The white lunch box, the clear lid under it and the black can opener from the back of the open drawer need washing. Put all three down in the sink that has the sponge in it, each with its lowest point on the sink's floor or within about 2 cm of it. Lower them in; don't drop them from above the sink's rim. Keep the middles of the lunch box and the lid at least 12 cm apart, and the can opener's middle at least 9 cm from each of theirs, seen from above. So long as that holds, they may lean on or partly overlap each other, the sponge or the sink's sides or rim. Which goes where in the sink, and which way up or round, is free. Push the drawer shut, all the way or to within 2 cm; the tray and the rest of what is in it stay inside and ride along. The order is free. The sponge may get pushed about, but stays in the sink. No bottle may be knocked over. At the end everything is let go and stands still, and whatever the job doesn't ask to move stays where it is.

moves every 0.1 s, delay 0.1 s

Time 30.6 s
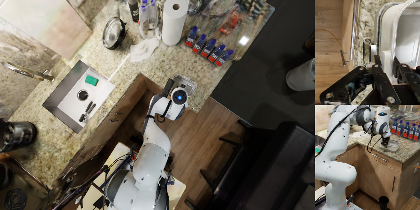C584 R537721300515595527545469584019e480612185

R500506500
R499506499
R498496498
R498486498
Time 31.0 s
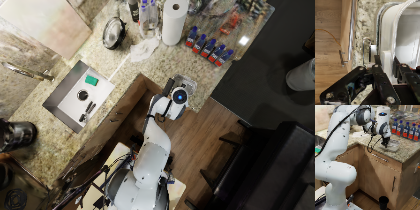C584 R538721300515595527545469584019e480612186

R495463500
R492441503
R491443502
R491451497
R493466492
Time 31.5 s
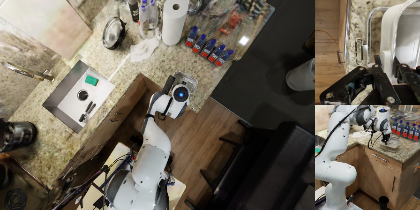C584 R537713303514595529545468584019e480611185

R494478490
R495483490
R495483490
R496483491
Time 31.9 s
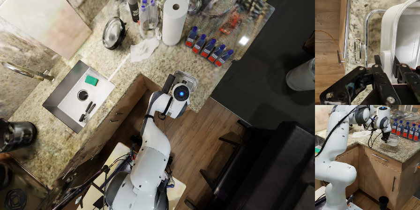C584 R537710303514595528544469584019e480610184

R497486492
R498492494
R498499495
R499503497
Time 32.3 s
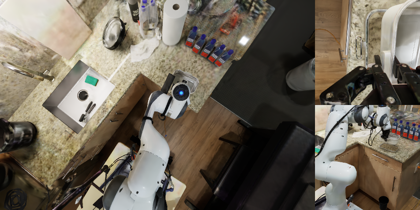C584 R536705302515595527545469584019e478608182

R500504499
R500503501
R501501502
R501500503
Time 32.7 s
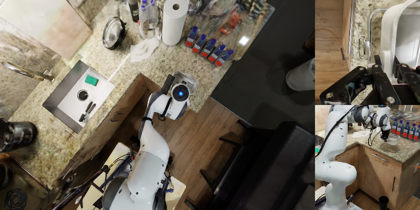C584 R535706300514596526545470584019e478607181

R501499503
R501499503
R501499503
R501499503
R501500503
R501500502
hold
